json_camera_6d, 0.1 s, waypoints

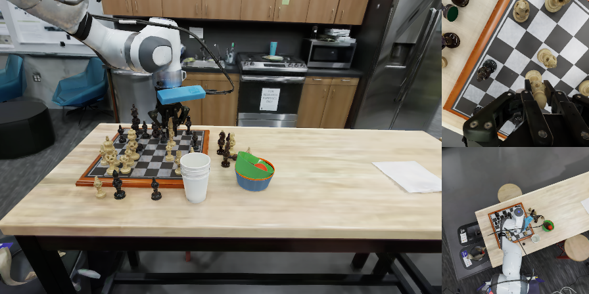R -168 -45 820, -4 87 50, -84 24 -48, 25. Camera 467, 3 -87 -49
{"arm": {"position": [-0.168, -0.045, 0.820], "rotation": [0.536, 0.435, -0.723, -0.843, 0.239, -0.482], "gripper": 0.025}}

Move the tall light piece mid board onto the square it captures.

{"arm": {"position": [-0.143, -0.059, 0.847], "rotation": [0.689, 0.379, -0.618, -0.724, 0.320, -0.611], "gripper": 0.000}}
